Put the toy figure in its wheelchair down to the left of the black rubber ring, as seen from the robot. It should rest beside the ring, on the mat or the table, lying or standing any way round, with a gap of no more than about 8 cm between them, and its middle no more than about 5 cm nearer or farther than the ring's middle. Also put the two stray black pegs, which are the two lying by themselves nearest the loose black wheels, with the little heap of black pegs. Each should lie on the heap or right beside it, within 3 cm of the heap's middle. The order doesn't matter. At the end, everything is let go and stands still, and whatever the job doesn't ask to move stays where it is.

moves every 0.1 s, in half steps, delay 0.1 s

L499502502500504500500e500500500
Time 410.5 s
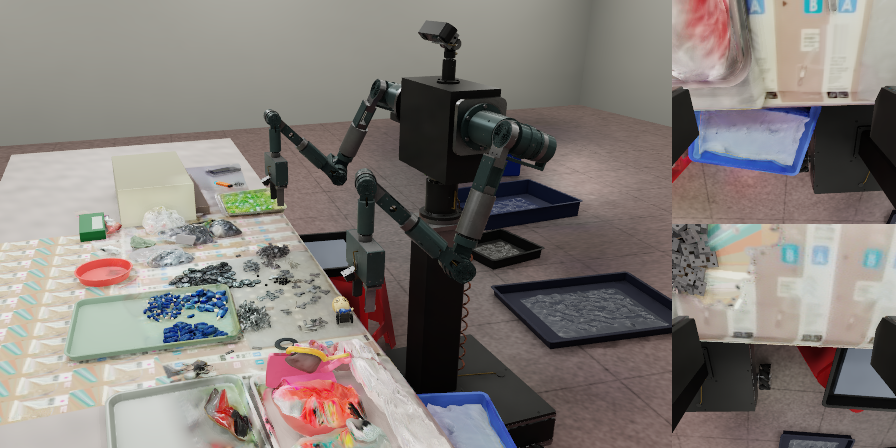C520 R448682808500600501466499594080e503666837 L515682611499600501471499596080e577666625

L496508516502514499500e500502506
L487512529501526498500e496502509
L482516540499538498500e495502512
L479520552500548500500e496504516
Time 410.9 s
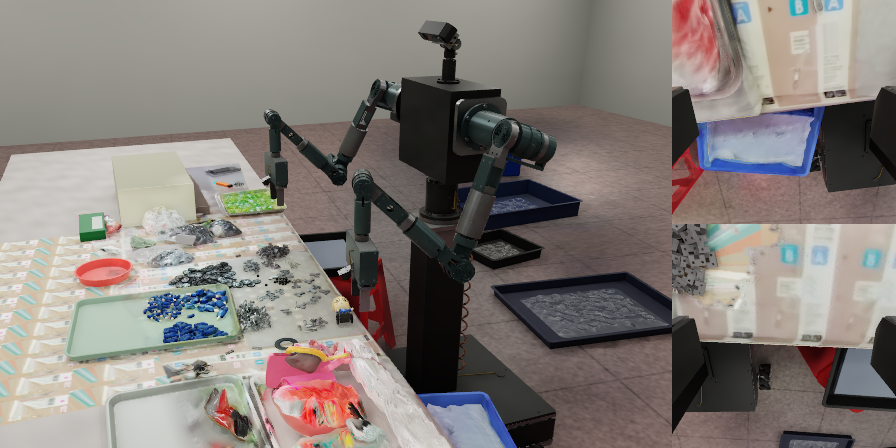C520 R448682808500600501466499594080e503666837 L512683616499600500490500600080e576666626

L476524563502556499500e494504516
L474526572501562498500e492502517
L476528577499568498500e491502519
L480528583499572498500e491504521
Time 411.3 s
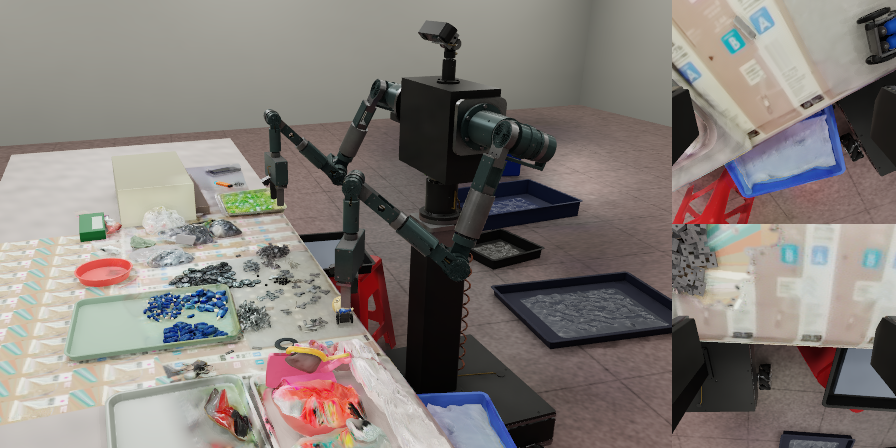C520 R448682808500600501466499594080e503666837 L506688630499600500537501593080e575666629

L483528586499572498500e492504523
L485528585502570499500e492504523
L490526584502568499500e493502521
L495524578499564498500e493502521
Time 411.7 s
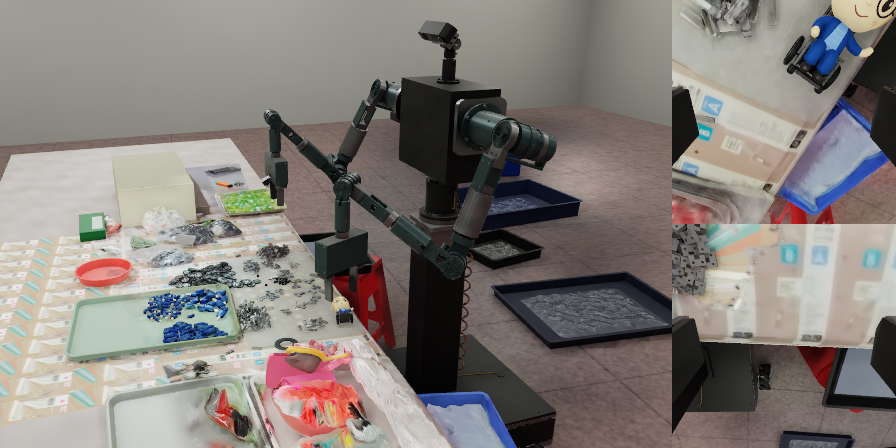C520 R448682808500600501466499594080e503666837 L502694647499600499580501560080e573667633

L498522573499558498500e493502521
L500520566502550499500e497502518
L501516554502542499500e497502513
L503512539500530500500e497502511
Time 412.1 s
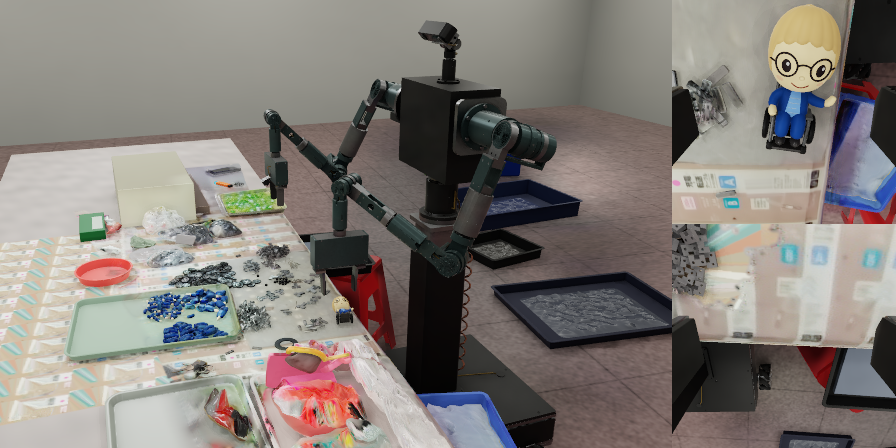C520 R448682808500600501466499594080e503666837 L501698661499600499597501524080e572667636

L503508524500516500500e498502509
L503504510501506498500e500500506
L504502505
L503500503
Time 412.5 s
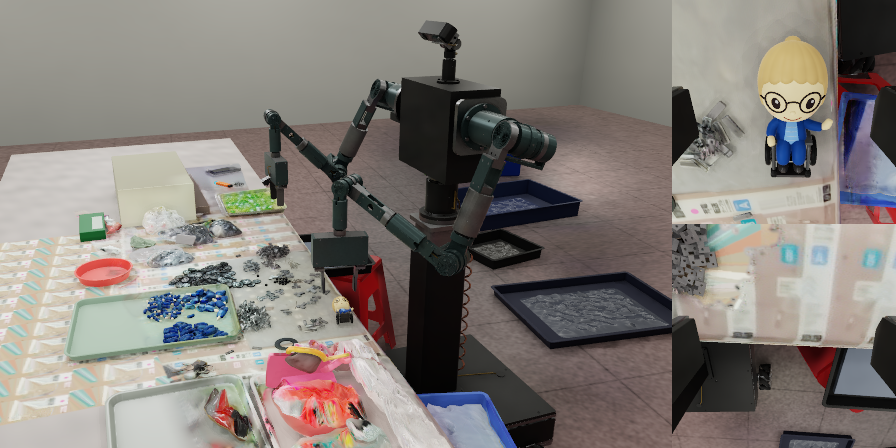C520 R448682808500600501466499594080e503666837 L501699664499600499599501516080e572667637

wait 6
L502512499
L504524499500502500500
L504516499
L506516498500502500494
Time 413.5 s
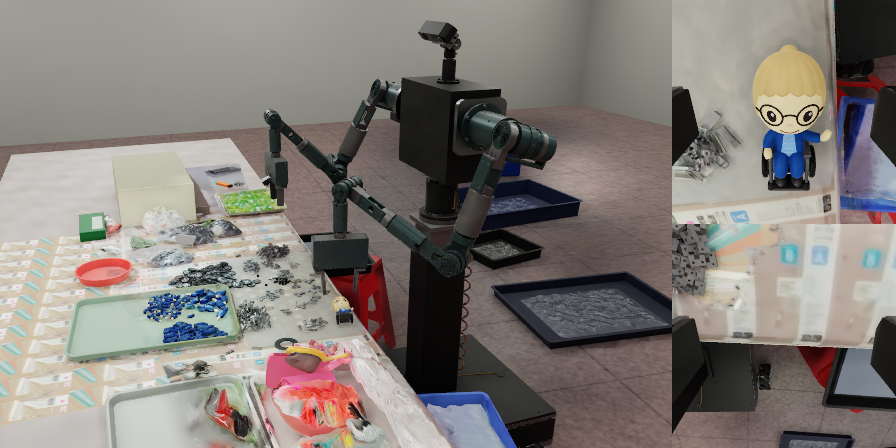C520 R448682808500600501466499594080e503666837 L502702665500600500599500515080e573668637

L504524499500504500494
L504516499e505500482
L502516499e505500482
L501524498
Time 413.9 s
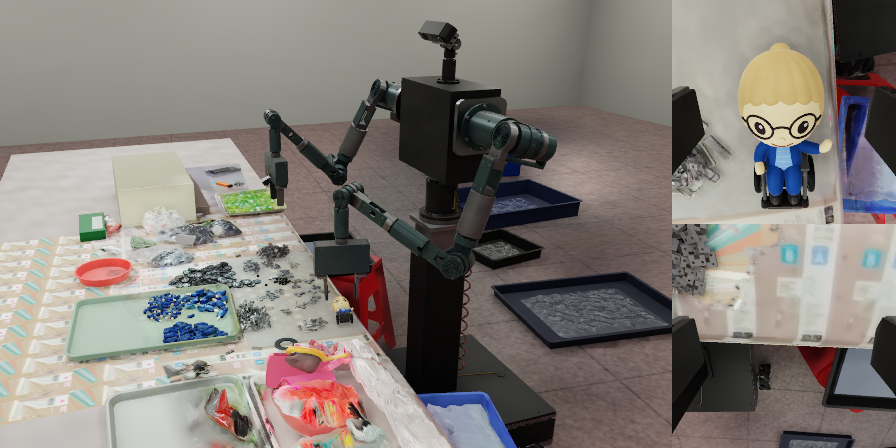C520 R448682808500600501466499594080e503666837 L503706665500600501599500513075e575668635

L504518499
L502518499500500500493
L500524500500500500493
L502516499
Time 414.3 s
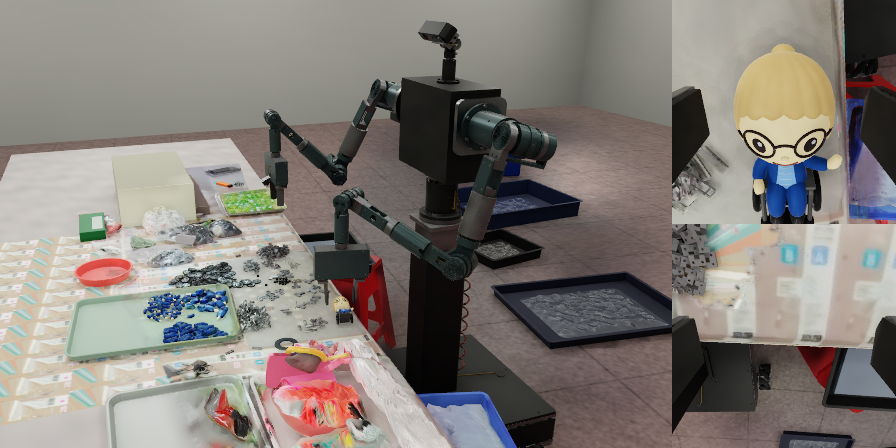C520 R448682808500600501466499594080e503666837 L503711665500600501599500513068e576669634

L500510500500500500495
L500512500500500500495
L502508499500500500473
L500502500500500500474
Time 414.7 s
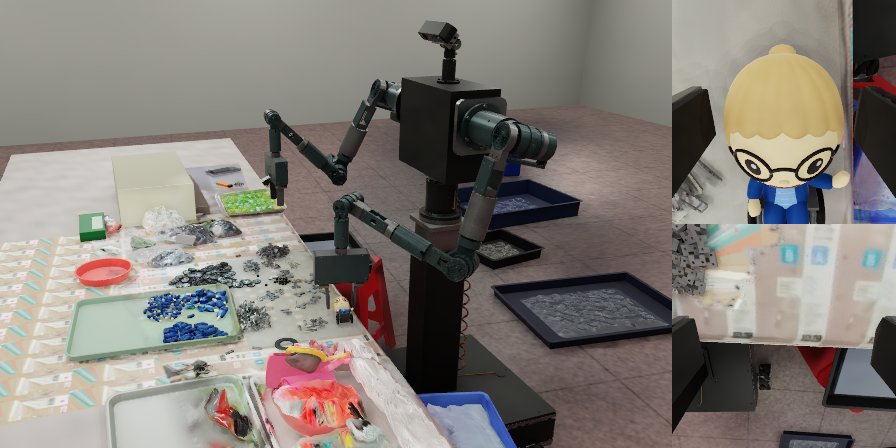C520 R448682808500600501466499594080e503666837 L503712665499600501599500513047e577669634

L500500500500500500492
L500500500500500500493
L500500500500500500493
L500500500500500500493
L500476500
L500450500
L491444484
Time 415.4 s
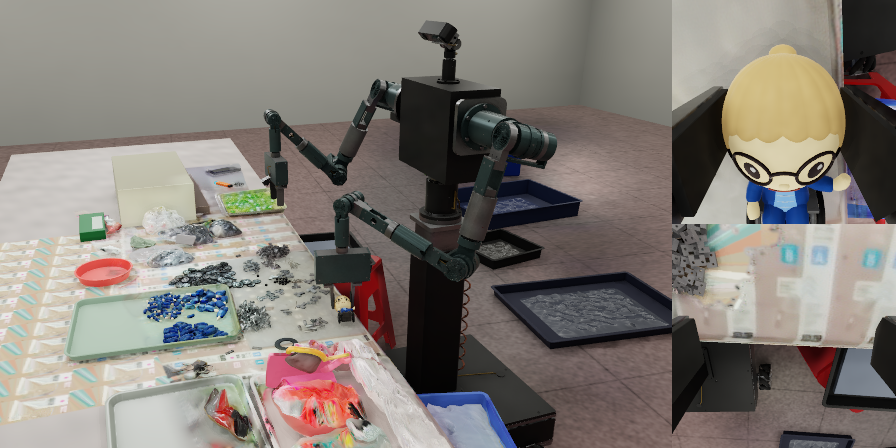C520 R448682808500600501466499594080e503666837 L504708664500600500599500513046e575668633

L485448469
L484448465
L484448465
L490470478
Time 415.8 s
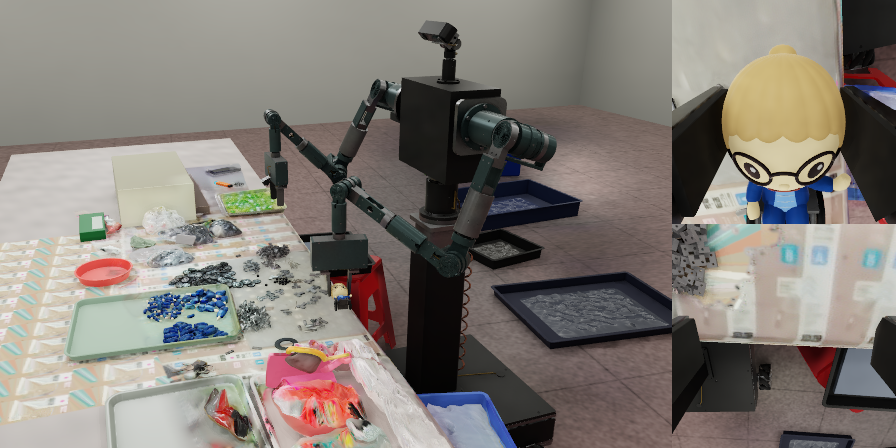C520 R448682808500600501466499594080e503666837 L501697658500600500599500513046e571666632

L496492495
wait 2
L498500499e499500498
L496502495500506500490e499498496
L493504490500512500490e498498494
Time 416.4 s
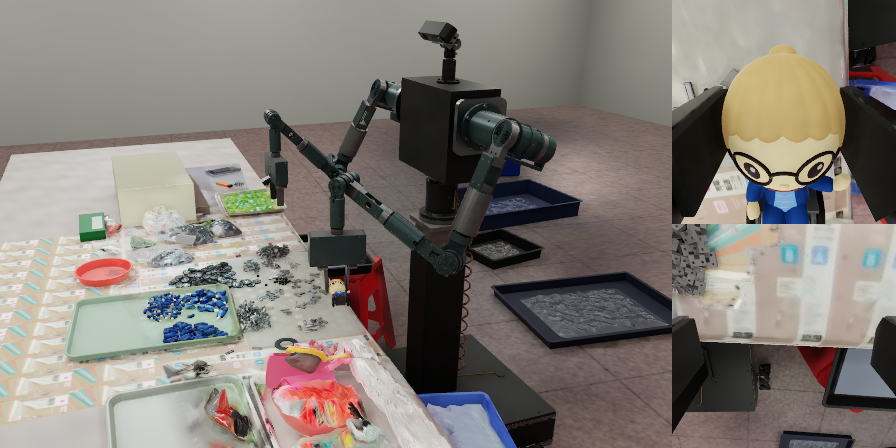C520 R448682808500600501466499594080e503666837 L500695657500600500599500511046e569664631

L489508484498514499504e498496492
L488508479498518499500e495494489
L485510475500522500490e496492485
L483512469500526500490e495492483
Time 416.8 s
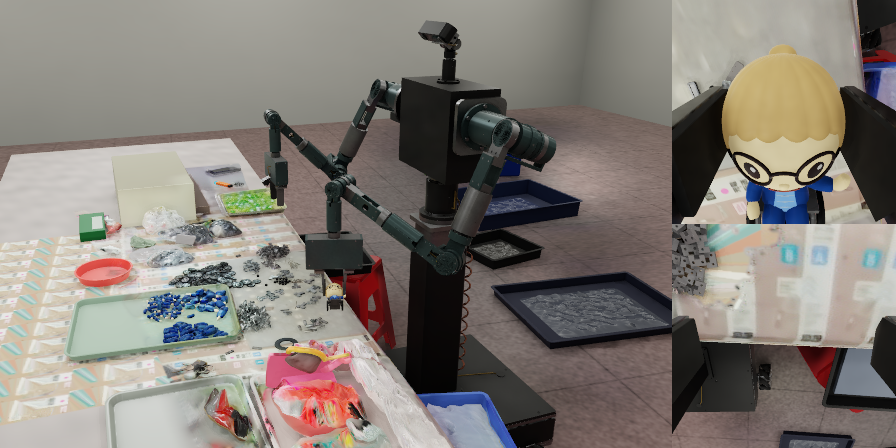C520 R448682808500600501466499594080e503666837 L497697653500600500600500497046e569663628

L481512464499528498504e493490483
L478512460499530498500e491488482
L477512457498534499490e492486479
L479512454498534499490e492486479
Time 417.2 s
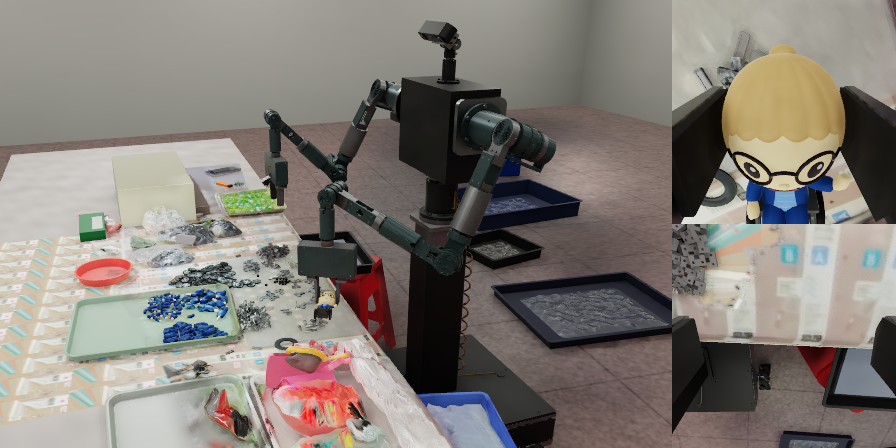C520 R448682808500600501466499594080e503666837 L492700643501600498595499469046e567660624

L478512452499534498504e492486477
L480512450501536498500e493484477
L479510448499536498490e493484477
L479510448500536500490e493484477
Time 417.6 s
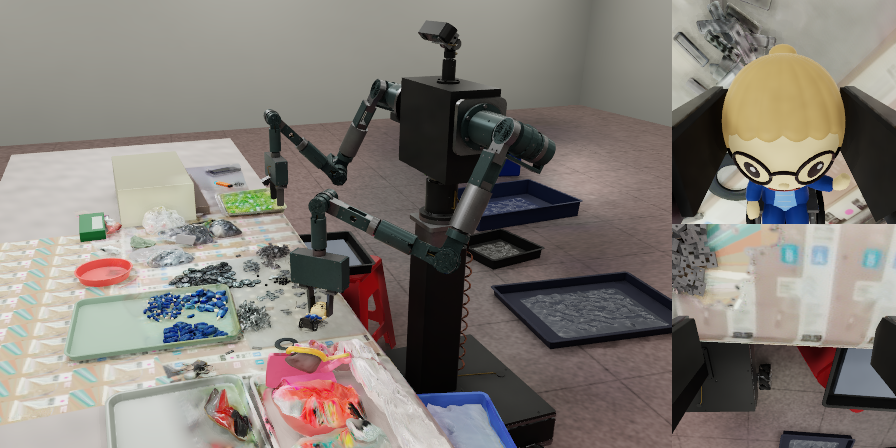C520 R448682808500600501466499594080e503666837 L487703633501600498582498443046e566657619

L481508447502534499504e496484478
L482508445502532499500e494484479
L483506447500534500490e494484479
L486506450500532500490e495484481
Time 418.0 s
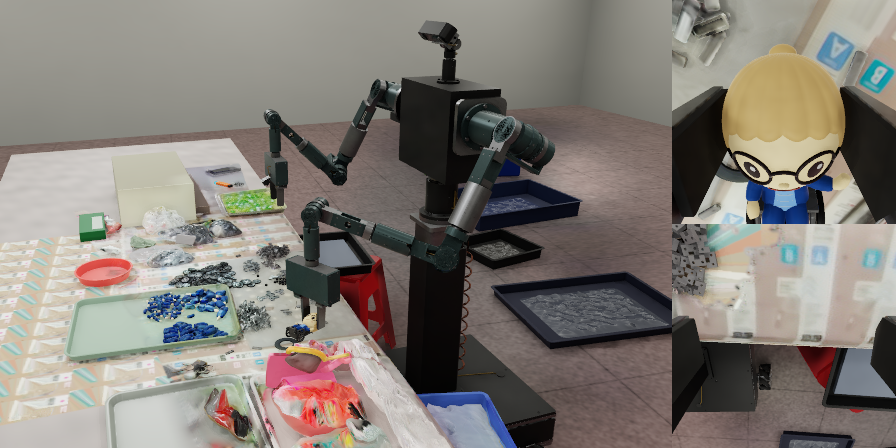C520 R448682808500600501466499594080e503666837 L484705623501600499566498425046e565654615

L486504452502528501504e497486482
L488502456501526502500e497486482
L489502460500524500490e496486485
L490502463500522500490e495488489
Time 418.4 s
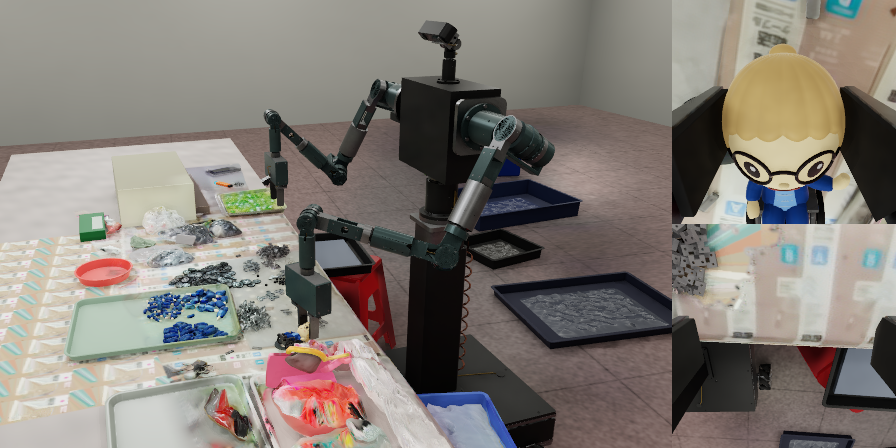C520 R448682808500600501466499594080e503666837 L481706613501600499549499413046e564652612

L493500469501518502504e499490490
L495500476501514502500e499492490
L497500482500510500490e498494494
L497500488e497496497
